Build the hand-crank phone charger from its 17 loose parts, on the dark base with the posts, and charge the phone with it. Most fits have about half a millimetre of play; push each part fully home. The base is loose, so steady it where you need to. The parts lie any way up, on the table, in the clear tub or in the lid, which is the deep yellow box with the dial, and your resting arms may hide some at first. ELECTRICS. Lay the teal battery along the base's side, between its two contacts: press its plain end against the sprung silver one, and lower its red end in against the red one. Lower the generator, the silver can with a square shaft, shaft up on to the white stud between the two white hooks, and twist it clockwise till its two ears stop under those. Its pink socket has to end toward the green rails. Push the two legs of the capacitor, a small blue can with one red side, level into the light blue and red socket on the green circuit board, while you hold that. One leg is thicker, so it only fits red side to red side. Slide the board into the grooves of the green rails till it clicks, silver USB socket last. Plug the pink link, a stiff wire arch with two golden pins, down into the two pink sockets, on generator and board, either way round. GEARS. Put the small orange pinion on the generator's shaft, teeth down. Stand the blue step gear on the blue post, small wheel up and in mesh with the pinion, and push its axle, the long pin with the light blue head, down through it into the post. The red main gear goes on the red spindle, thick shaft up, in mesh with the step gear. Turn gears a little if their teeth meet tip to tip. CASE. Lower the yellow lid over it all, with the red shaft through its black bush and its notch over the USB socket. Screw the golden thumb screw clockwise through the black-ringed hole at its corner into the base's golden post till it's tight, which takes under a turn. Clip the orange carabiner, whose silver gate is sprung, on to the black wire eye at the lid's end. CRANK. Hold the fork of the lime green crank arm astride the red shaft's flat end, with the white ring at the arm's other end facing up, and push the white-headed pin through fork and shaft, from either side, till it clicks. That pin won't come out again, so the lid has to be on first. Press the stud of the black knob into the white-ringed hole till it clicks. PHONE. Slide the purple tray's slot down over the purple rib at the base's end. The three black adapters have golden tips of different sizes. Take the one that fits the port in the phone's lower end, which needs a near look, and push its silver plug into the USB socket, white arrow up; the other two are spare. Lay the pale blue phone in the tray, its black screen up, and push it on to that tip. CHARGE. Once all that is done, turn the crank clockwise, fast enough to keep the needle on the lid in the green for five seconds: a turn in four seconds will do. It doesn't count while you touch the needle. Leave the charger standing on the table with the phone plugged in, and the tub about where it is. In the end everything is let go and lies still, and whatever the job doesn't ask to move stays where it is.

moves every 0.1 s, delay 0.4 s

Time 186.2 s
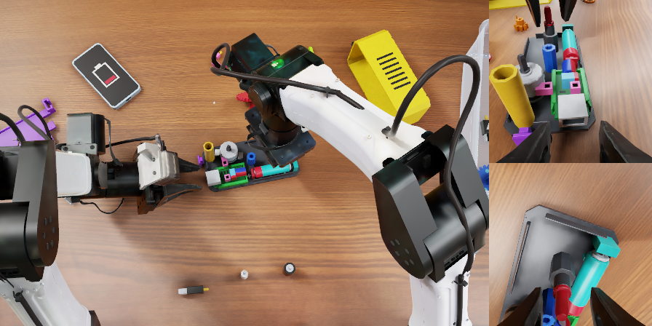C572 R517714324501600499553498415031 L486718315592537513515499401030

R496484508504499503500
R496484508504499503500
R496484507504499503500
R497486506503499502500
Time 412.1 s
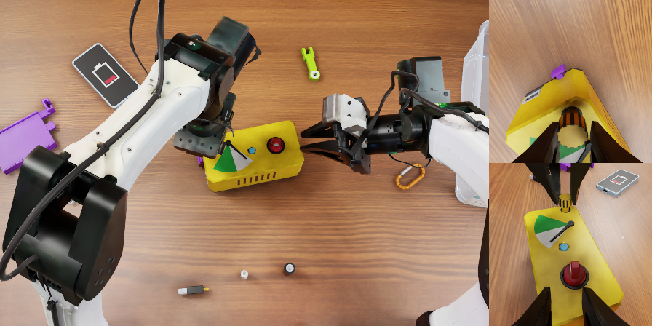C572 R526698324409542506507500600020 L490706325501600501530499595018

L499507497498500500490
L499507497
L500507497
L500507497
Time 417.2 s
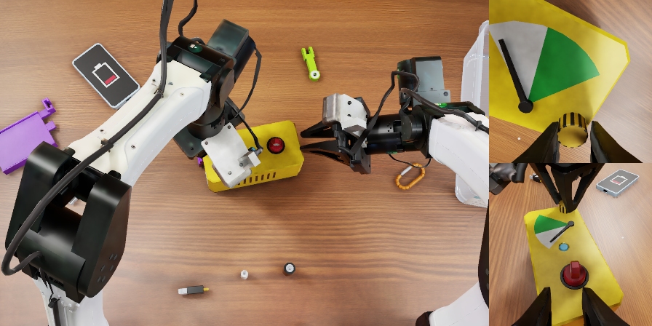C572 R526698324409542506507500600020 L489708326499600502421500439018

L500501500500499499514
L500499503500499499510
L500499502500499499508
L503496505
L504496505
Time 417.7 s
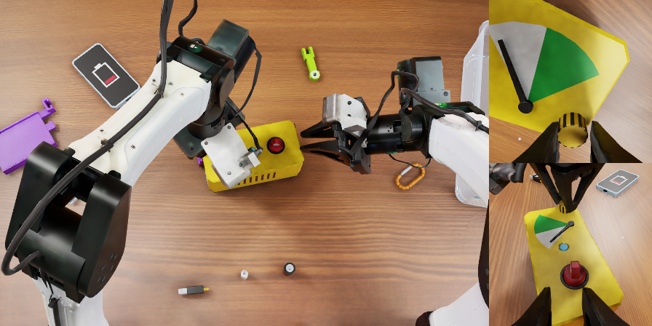C572 R526698324409542506507500600020 L489708326499600501421500439019

L503496505
L503496505
L503496505
L503496505
L503496505
L503496504
L501497503
L500498502
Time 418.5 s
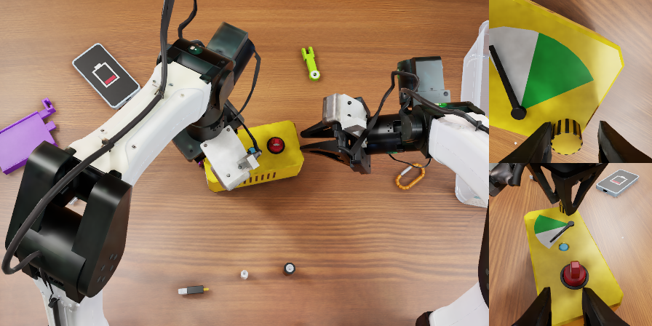C572 R526698324409542506507500600020 L489709325498600500421499439028

L500498501
L500498501
hold
hold
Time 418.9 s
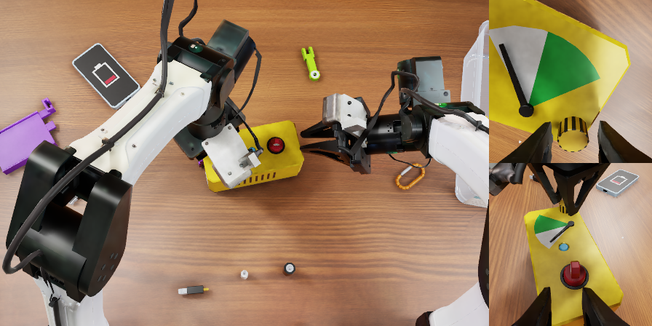C572 R526698324409542506507500600020 L490708326499600501421500439028

hold
L500499501500478500500
L500499501500455499500
L500500501499437499500
L499501499499427499500
L499501500499423499500
L499501499498420499500
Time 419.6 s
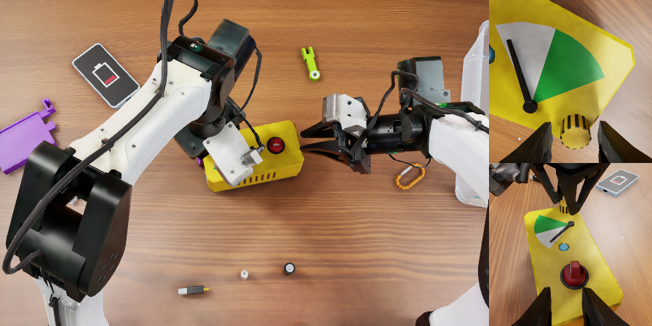C572 R526698324409542506507500600020 L490708326500600501426501432028

L499501499498419499500
L499501500499419499500
L499502500499441499500
L499502499499464500500
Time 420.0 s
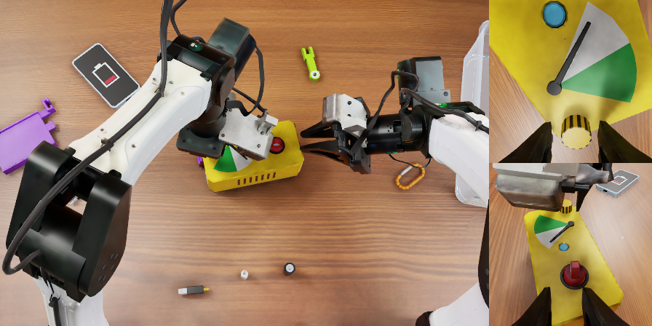C572 R526698324409542506507500600020 L490707326500600501485501401028

L499502499499481500500
L499502499499490500500
L499502499499494500500
L499502499499497500500
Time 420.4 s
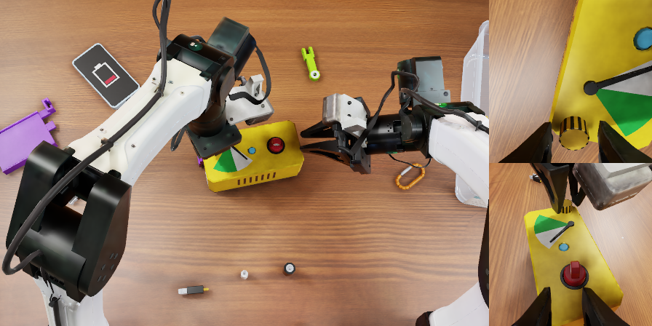C572 R526698324409542506507500600020 L490707326500600501550500413028

L499502499
L499502499
L499501499
hold
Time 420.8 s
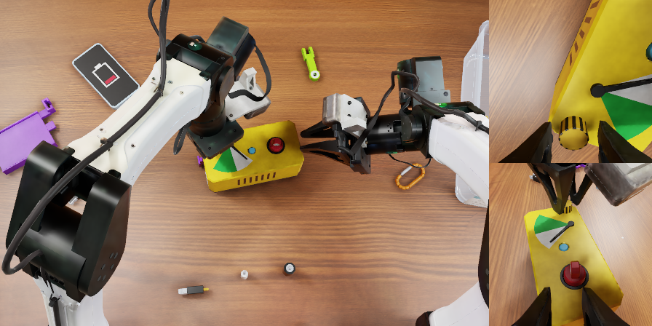C572 R526698324409542506507500600020 L490707326500600500560500420028

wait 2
L500501499500500501495
L500501499500500501495
L500500499500500501490
L500500499500500500490
L500500500500500500490
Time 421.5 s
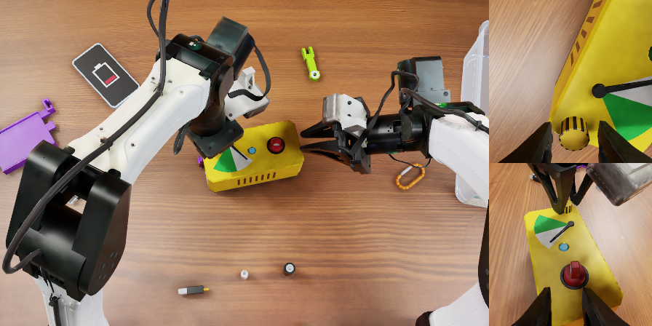C572 R526698324409542506507500600020 L489708326500600500561500421027

L499500500500500501491
L500500500500500501495
L500500501501500501495
L499500501501500500495
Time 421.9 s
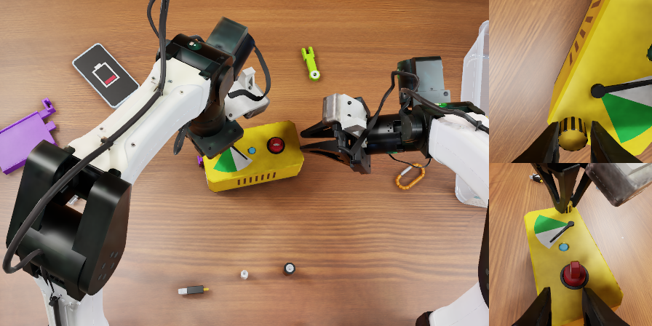C572 R526698324409542506507500600020 L490708326501600500561499421018

L499500501500500500505
hold
hold
L500500500501513501500
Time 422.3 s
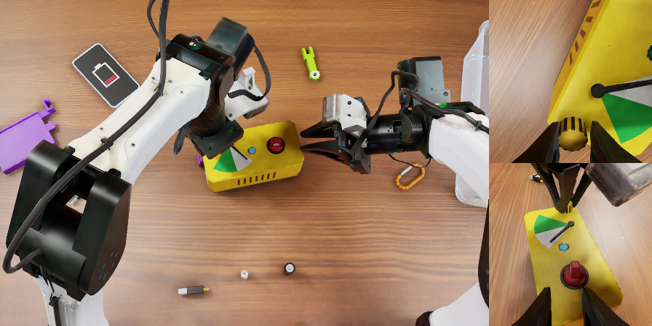C572 R526698324409542506507500600020 L490708326501600500561499421018

L500500500501526501500
L499500500500537501500
L499500500500543501500
L499500500501546501500
L500500500500500500500
L500500500500500500500
L500500500500497500500
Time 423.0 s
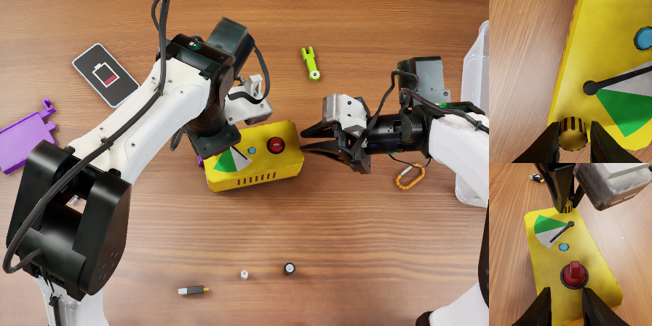C572 R526698324409542506507500600020 L490708326501600500543499410018

hold
hold
L499503499499503500500
L499505497498505501500
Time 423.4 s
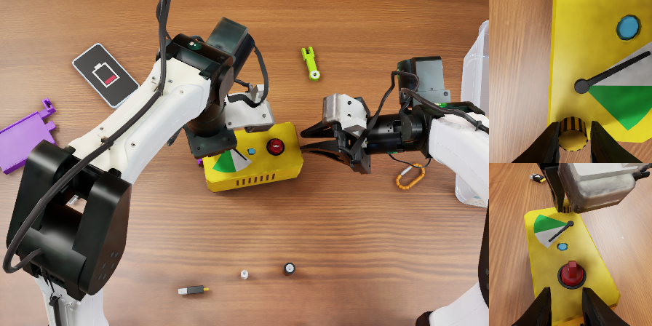C572 R526698324409542506507500600020 L490708326501600500530499405018

L499508496497507501500
L498509496497508501500
L498509496498507501500
L498509496498506502500
L498509495497505502500
L497509496497505502500
L498509496497504501500
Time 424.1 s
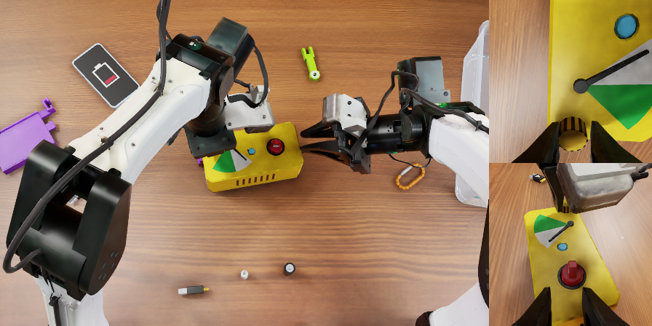C572 R526698324409542506507500600020 L490708326501600500528499404018

L498509496497504501500
L498509496497504501500
L498509496497504502500
L499504498499502501490
L501500500500500499490
hold
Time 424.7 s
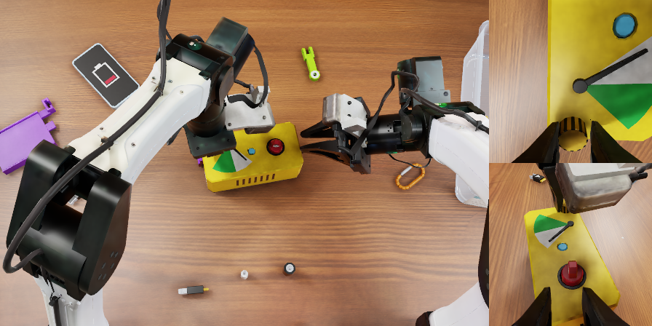C572 R526698324409542506507500600020 L490708326501600499527499404018

hold
hold
hold
L500500499500500500514
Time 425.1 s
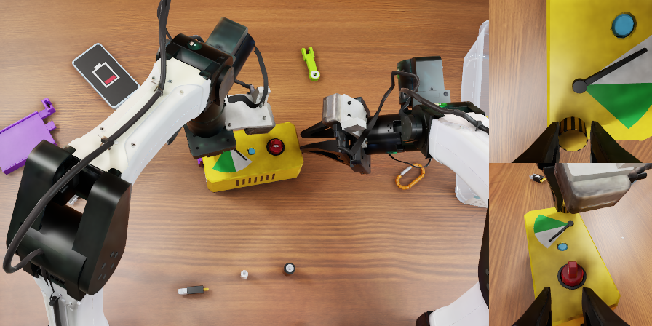C572 R526698324409542506507500600020 L490708326501600499526499404018

L500500499500500500512
L500500499500500500508
hold
hold
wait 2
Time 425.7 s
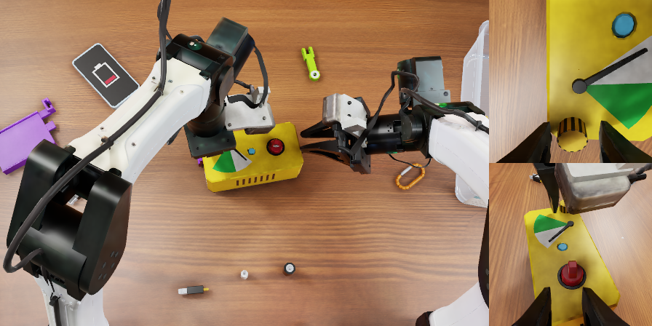C572 R526698324409542506507500600020 L490708326500600499526499403030

hold
L501486503502500499500
L503472506503500498500
L503468505503500498500
L503468505503500498500
L502476504503500498500
L504480506504500497500
L504483507505500497500
L504483506504500497500
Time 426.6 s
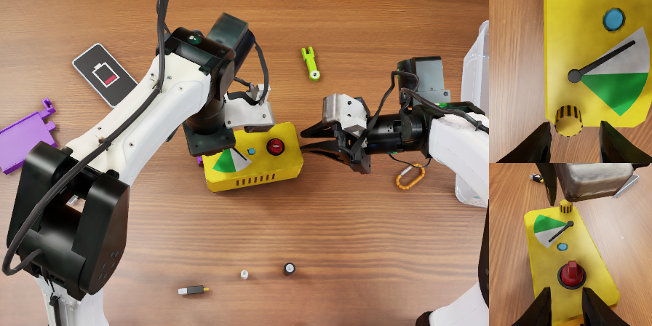C572 R526698324409542506507500600020 L489705325499600497526497404030

L504484506504500497500
L504484506505500497500
L504487505504500497500
L503489503503500498500
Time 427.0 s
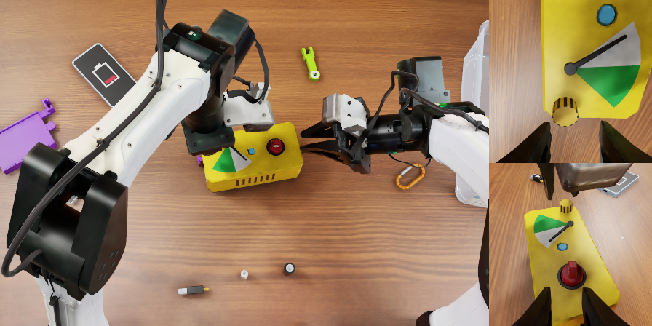C572 R526698324409542506507500600020 L489703324499600496526496404030

L502494502
L501498500
hold
hold
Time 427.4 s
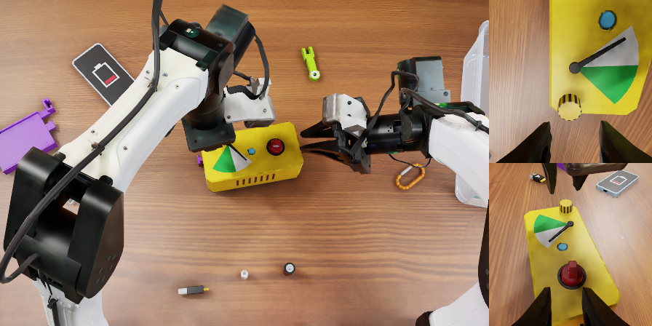C572 R526698324409542506507500600020 L490700326500600499526499403030

R507502499497507498500 L488501491502494496500
R514504497494515497500 L476502483504488492500
R514505494492515497500 L477503481503488493500
R518509492487519496500 L476503480503486492500
R521512494485522496500 L475506479504484489500
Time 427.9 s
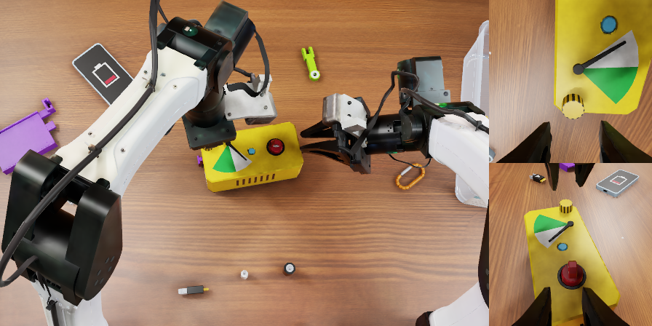C572 R526698324409542507507499600020 L490699326502600500526500404030

R524514493483526495500 L470505474505482487500
R524513494483527495500 L469501475506480486500
R524514495483528495500 L472501475506481486500
R525515496483529495500 L472504474505481485500
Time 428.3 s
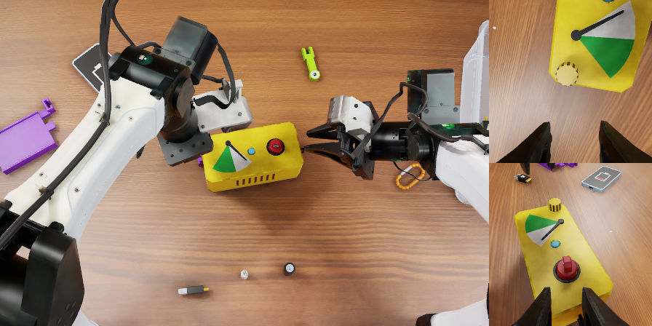C572 R529697323412544518520500598020 L482697321511599509537505407030

R525516496483529495500 L472505475505481485500
R525517496484529495500 L473504475505481484500
R525517495484529495500 L475504476506482484500
R525518494484529495500 L476503477506483483500
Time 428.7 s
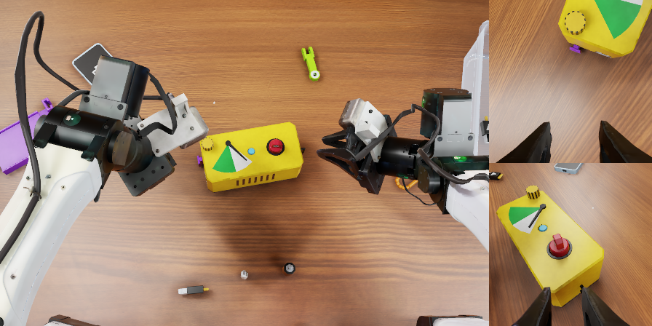C572 R535698321420549533543510590020 L470694314522594525556509418030

R526517494484529495500 L476500479507484483500
R527518493484529495500 L477496482509485483500
R527518493485529494500 L489499487505493487500
R526518493486529494500 L502505492500500491500
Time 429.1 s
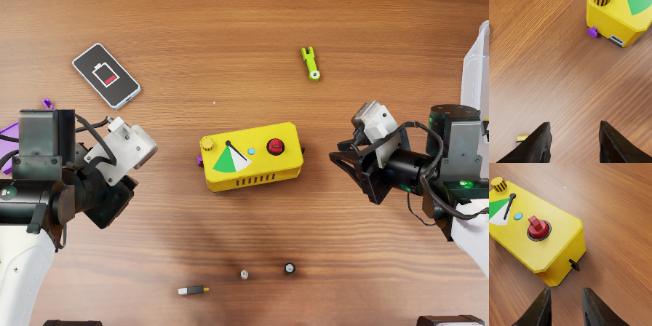C572 R540700320432557545564518574020 L459692307528587541574507434030

R527514496487529494500 L507510495498503494500
R527510499488529495500 L505512496496502496500
R528509499489530495500 L504514496495501497500
R528507500490530494500 L503513496495501497500
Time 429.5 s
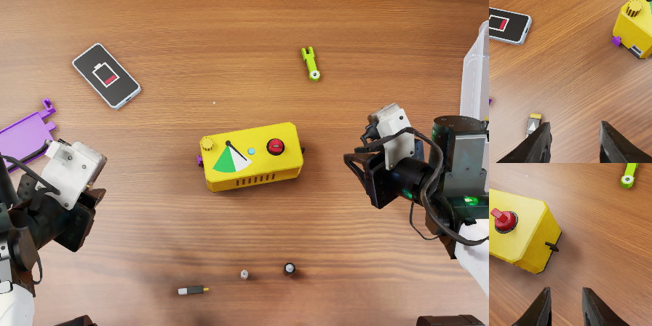C572 R547701319447566554582523553020 L450687302530576557586505449030

R528507500490530494500 L502511496496501498500
R529507500490530493500 L501507498
R529504502491530493500 L500503499
R529503502491529493500
